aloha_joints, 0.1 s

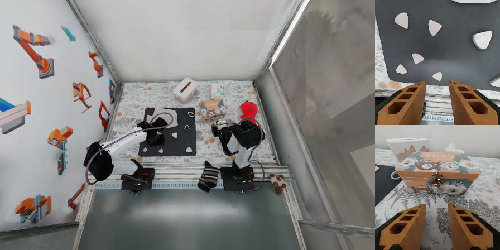R joints 21 104 7 75 10 3, 326 -210 37, 92 17 -36, 19 -98 2, 36. L joints -39 73 47 -59 -6 -46, 173 182 77, 11 0 -99, 14 -99 2, 38. Camera -177 -15 954, 48 1 -88, -1 -100 -2
[-0.678, 1.272, 0.825, -1.028, -0.102, -0.802, 0.39, 0.371, 1.811, 0.127, 1.313, 0.178, 0.045, 0.37]

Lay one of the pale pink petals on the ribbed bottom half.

[-0.702, 1.300, 0.821, -1.090, -0.033, -0.856, 0.39, 0.374, 1.812, 0.140, 1.365, 0.196, 0.054, 0.36]
